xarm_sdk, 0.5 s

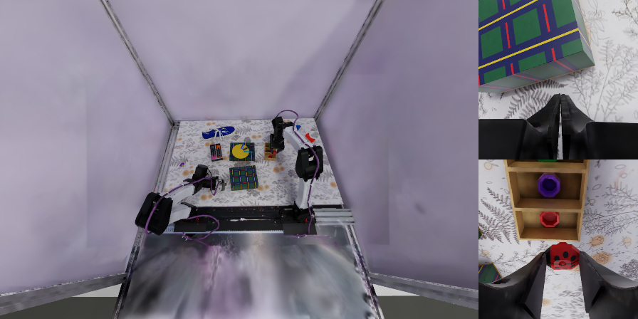R 401 -206 90, 24 1 -97, -6 -100 -3, 34. L 187 118 43, 9 -86 -50, -92 12 -36, 0. Camera -169 10 958, 50 2 -86, 0 -100 -2
right.set_servo_cartesian([400.6, -206.5, 90.3, -178.5, -13.6, -4.0])
right.set_gripper_position(341)
left.set_servo_cartesian([186.8, 117.6, 42.9, -144.3, -51.6, -126.5])
left.set_gripper_position(0)

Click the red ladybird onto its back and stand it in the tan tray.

right.set_servo_cartesian([408.5, -192.9, 62.8, -179.4, -14.0, -5.8])
right.set_gripper_position(0)
left.set_servo_cartesian([186.8, 117.6, 43.0, -144.2, -51.6, -126.6])
